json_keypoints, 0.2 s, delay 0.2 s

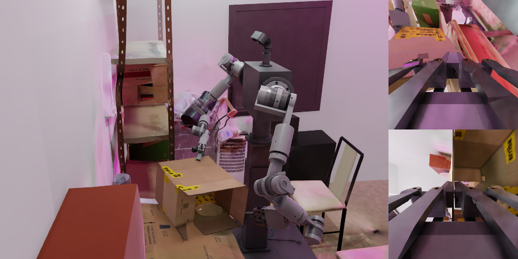R 318 140 286, 25 97 -5, 12 -8 -99, 2. L 109 408 110, 65 -68 -34, -18 30 -94, 0. Camera 514 1774 1060, -10 -93 -34, -99 11 0
{"right": {"points": [287.6, 23.9, 291.7, 316.7, 140.7, 296.8, 319.4, 138.9, 274.7]}, "left": {"points": [31.0, 489.9, 149.9, 107.2, 411.0, 100.2, 110.7, 405.1, 119.0]}}

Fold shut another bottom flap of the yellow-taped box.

{"right": {"points": [288.0, 23.4, 290.0, 317.3, 140.2, 293.2, 319.8, 138.4, 273.5]}, "left": {"points": [43.9, 472.9, 152.6, 119.6, 393.5, 102.9, 123.1, 387.7, 121.7]}}
